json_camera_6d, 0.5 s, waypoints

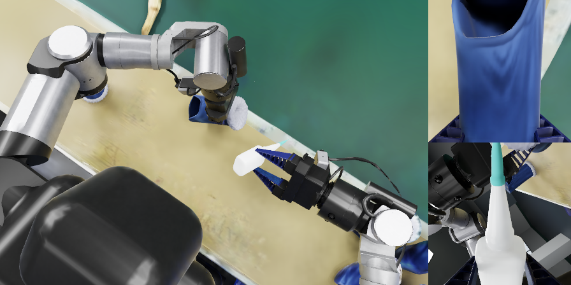R 93 36 771, -80 -50 32, -18 71 68, 48. L 35 -80 965, 10 33 94, 34 -90 27, 53. Camera 1029, -1 -24 -97
{"right": {"position": [0.093, 0.036, 0.771], "rotation": [0.571, -0.489, 0.659, -0.176, 0.712, 0.680], "gripper": 0.048}, "left": {"position": [0.035, -0.080, 0.965], "rotation": [-0.933, -0.295, 0.204, 0.344, -0.898, 0.273], "gripper": 0.053}}

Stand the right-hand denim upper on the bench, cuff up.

{"right": {"position": [0.093, 0.036, 0.771], "rotation": [0.572, -0.488, 0.659, -0.176, 0.712, 0.680], "gripper": 0.004}, "left": {"position": [0.085, -0.060, 0.937], "rotation": [-0.644, -0.088, 0.760, 0.424, -0.868, 0.259], "gripper": 0.011}}
